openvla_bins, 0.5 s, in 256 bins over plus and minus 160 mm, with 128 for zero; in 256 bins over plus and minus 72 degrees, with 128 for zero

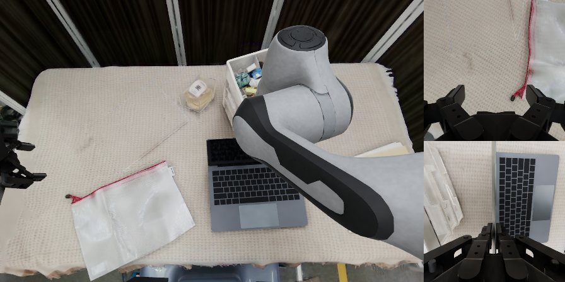R 132 -8 662, 0 44 90, 6 89 -44, 6. L -461 55 659, 29 15 94, 53 80 -29, 85. Camera 831, 0 -34 -94

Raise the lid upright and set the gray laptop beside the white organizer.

133 126 132 126 130 132 1 128 128 128 128 128 128 255
